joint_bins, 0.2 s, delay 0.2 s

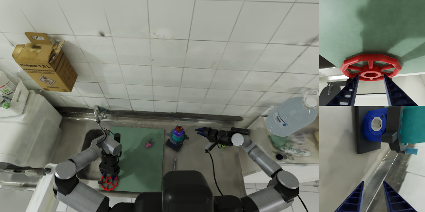R joints -41 -81 47 -99 -132 34 114, 454 -195 86, 36 72 -59, 30 51 81, 35. L joints -87 86 -101 -110 106 87 67, 186 367 39, -48 15 -86, -29 -96 -1, 46. Camera 58 50 1170, 48 0 -88, -2 -100 -1

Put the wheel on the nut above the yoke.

128 128 128 128 128 128 128 86 130 128 128 127 126 126 128 116
